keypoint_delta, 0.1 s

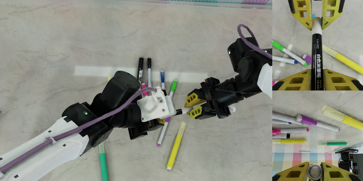R 143 659 194, -70 70 -17, 22 -1 -97, 14. L 62 655 175, 73 66 17, 23 -1 -97, 14. Camera 755, 0 94 35, 100 0 0

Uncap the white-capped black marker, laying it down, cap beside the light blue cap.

R523485503520516496513516523 L479501497481517503486520475
